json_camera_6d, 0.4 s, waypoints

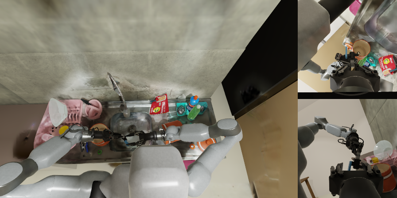R -141 271 968, -98 14 -12, -18 -65 74, 64. L -178 242 964, 92 14 36, -28 -39 88, 13. Camera 1378, 1 -47 -88
{"right": {"position": [-0.141, 0.271, 0.968], "rotation": [-0.026, -0.751, -0.660, -0.179, -0.646, 0.742], "gripper": 0.064}, "left": {"position": [-0.178, 0.242, 0.964], "rotation": [-0.259, 0.910, 0.323, -0.284, -0.391, 0.875], "gripper": 0.013}}

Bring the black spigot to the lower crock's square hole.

{"right": {"position": [-0.101, 0.262, 1.003], "rotation": [-0.064, -0.681, -0.729, -0.089, -0.724, 0.684], "gripper": 0.049}, "left": {"position": [-0.210, 0.245, 1.008], "rotation": [0.225, 0.974, 0.022, -0.307, 0.049, 0.951], "gripper": 0.000}}
